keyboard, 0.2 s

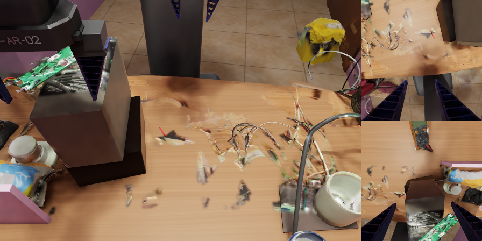R -162 227 226, 0 100 -7, -100 0 -4, 103. L 21 252 455, -3 99 -14, -98 0 18, 51. Camera 516, -1 77 63, 100 1 0

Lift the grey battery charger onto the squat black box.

esc
